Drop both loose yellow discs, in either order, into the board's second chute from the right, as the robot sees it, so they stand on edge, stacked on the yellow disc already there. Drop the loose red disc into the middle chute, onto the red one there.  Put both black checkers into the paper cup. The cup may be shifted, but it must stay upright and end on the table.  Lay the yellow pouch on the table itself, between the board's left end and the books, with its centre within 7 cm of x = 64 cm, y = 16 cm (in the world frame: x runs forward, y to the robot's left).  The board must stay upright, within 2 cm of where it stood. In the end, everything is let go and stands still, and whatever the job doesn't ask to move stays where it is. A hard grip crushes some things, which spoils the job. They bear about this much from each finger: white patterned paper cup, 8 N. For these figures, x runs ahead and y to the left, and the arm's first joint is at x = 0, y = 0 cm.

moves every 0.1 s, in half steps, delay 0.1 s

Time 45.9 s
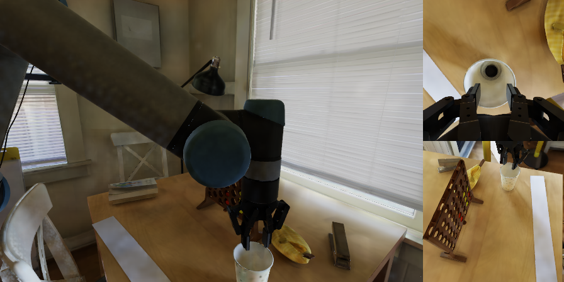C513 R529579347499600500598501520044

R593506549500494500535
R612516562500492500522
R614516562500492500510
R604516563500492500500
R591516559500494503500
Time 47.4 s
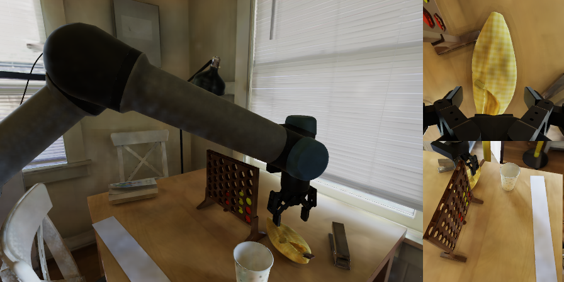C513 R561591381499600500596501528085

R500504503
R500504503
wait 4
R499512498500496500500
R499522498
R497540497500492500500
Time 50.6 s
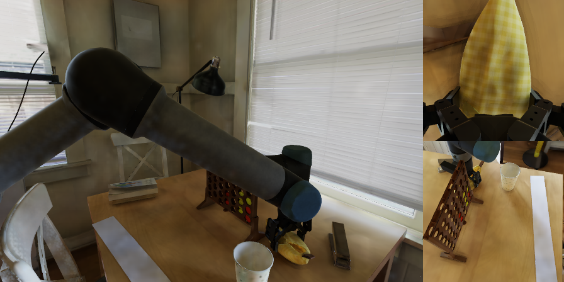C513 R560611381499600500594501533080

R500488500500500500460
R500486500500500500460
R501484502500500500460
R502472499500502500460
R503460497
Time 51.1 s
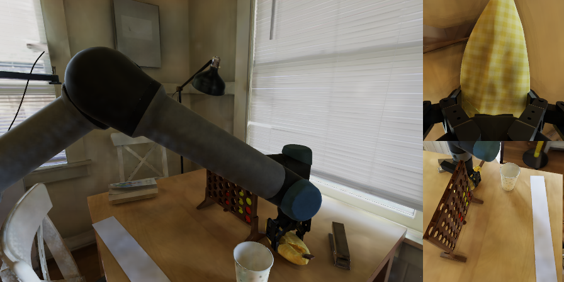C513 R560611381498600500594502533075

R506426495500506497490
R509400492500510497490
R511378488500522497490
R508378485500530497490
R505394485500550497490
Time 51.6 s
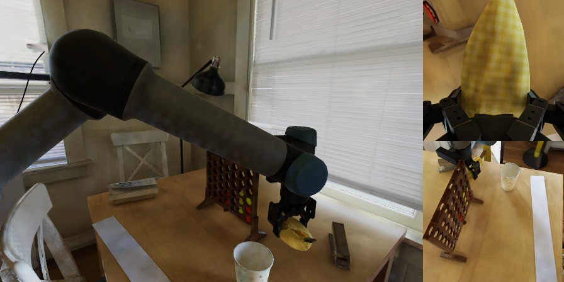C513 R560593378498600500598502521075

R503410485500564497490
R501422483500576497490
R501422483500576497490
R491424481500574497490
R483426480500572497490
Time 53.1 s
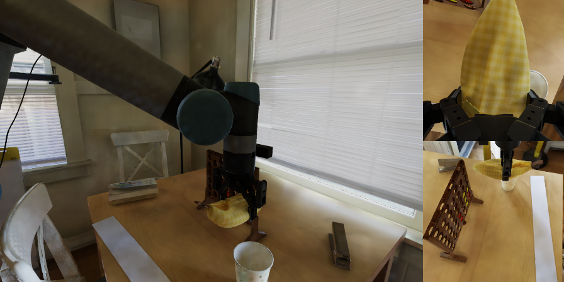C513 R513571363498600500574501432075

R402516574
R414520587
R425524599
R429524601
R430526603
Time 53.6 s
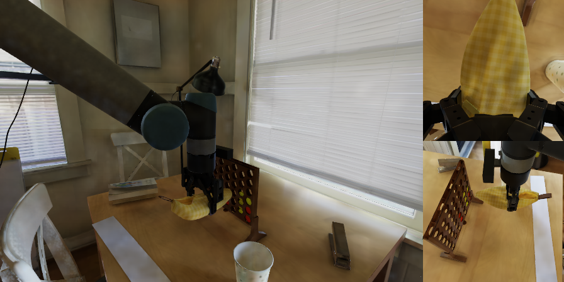C513 R494577379499600500573501431075

R430530603
R428532604
R428532604
R428532604
R431532604
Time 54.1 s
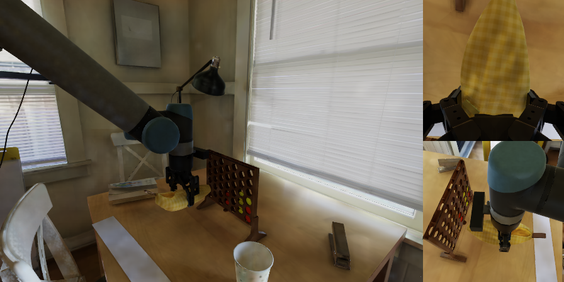C513 R478585402499600500573501431075

R442534611
R450534614
R463536619
R470536621
R483536618
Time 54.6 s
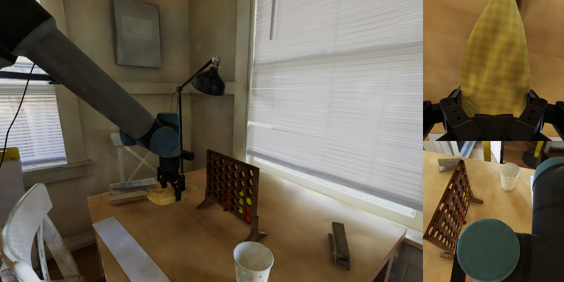C513 R465594426499600500573500431075

R490532608
R496522578
R498512552
R498502525
R499498514
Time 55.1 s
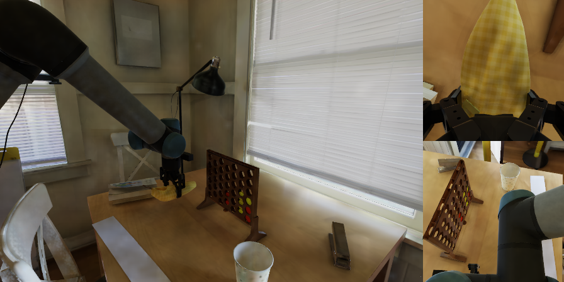C513 R463601444499600500573500431075

R500494506
R500494503
R500494503
R500494503
R501494504
R500496503
R500496503
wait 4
R500508500
R500520500
R500534500
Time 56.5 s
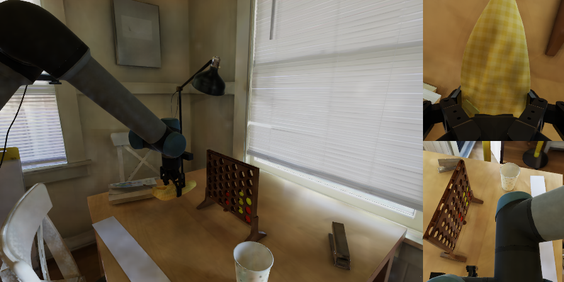C513 R463601446500600500573500431075

R500542500
R499544498
R499540498
R499528498
R499516498
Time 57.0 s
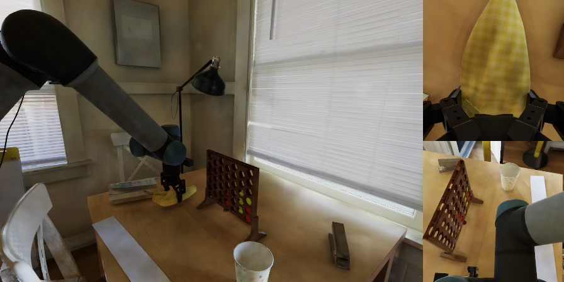C513 R463608446500600500573500431075

R499508498
R499508498
R499508498
R499508498
R499506498
R499504498
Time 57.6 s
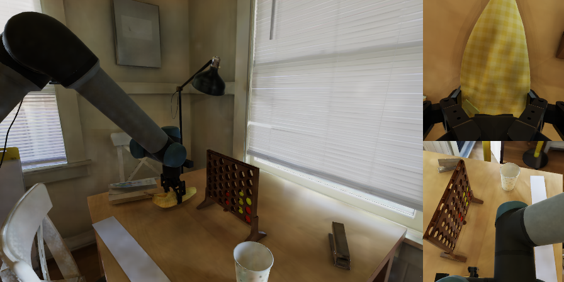C513 R463609446500600500573500431075

hold
R500502500500500500514
R500500500500500500510
R500500500500500500510
hold
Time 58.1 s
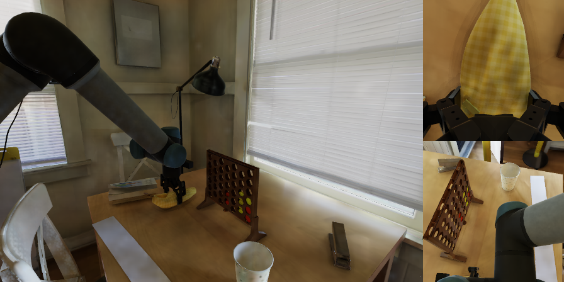C513 R463610446500600500573500431085

hold
hold
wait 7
R500488500
R500476500
R500456500
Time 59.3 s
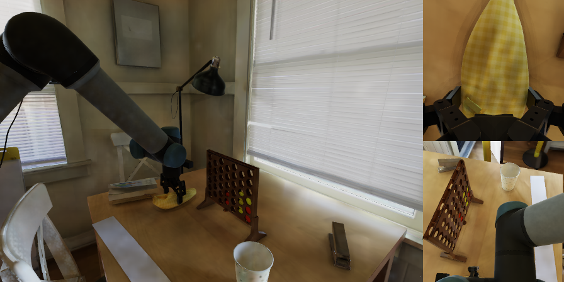C513 R463608445500600500573500431085

R501440502
R499410498
R495390494
R484388485
R478400477
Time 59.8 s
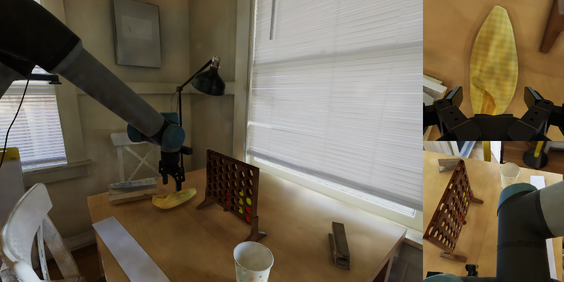C513 R462592445499600500573500431085

R479430479
R484452485
R491478492
R495490494
R497498497
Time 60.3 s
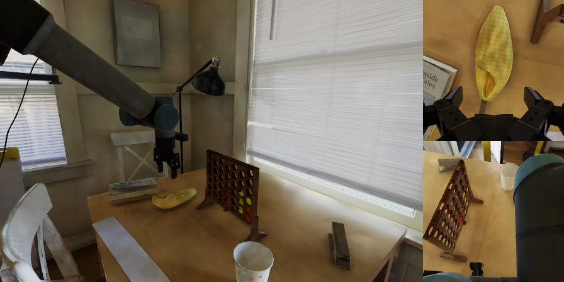C513 R459580441500600500573500431085

hold
hold
hold
hold
hold
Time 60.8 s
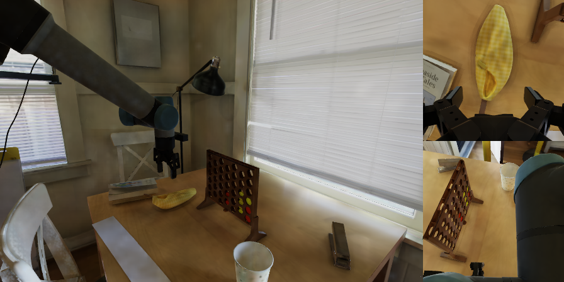C513 R458580441500600500573500431085

hold
hold
hold
hold
hold
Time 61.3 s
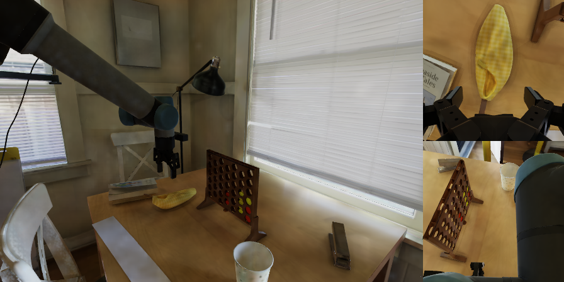C513 R458580441500600500573500431085

hold
hold
hold
hold
hold
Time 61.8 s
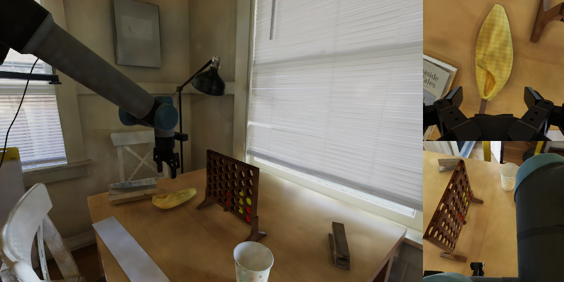C513 R458580441500600500573500431085

done
